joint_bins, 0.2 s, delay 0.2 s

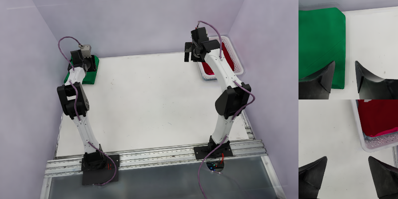R joints 10 109 113 -56 21 14, 467 -270 240, 62 -24 -75, -22 -97 12, 89. L joints 9 130 104 -12 12 8, 600 369 99, 79 -9 -61, -9 -100 2, 42. Camera -162 47 964, 48 -3 -88, -9 -100 -1

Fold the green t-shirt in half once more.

128 128 128 128 128 128 255 128 128 128 128 127 128 118
